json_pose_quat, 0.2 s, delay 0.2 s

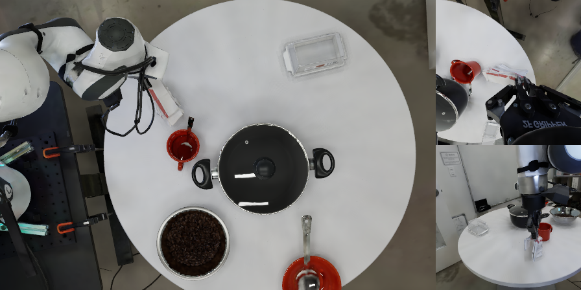R 416 232 164, -3 0 -100, -29 96 1, 9. Camera 547 -76 1386, 2 7 -100, 98 -22 1
{"arm": {"position": [0.416, 0.232, 0.164], "rotation": [0.017, 0.144, -0.989, -0.002], "gripper": 0.009}}

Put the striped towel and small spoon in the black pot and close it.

{"arm": {"position": [0.412, 0.262, 0.111], "rotation": [0.001, 0.153, -0.988, 0.000], "gripper": 0.000}}
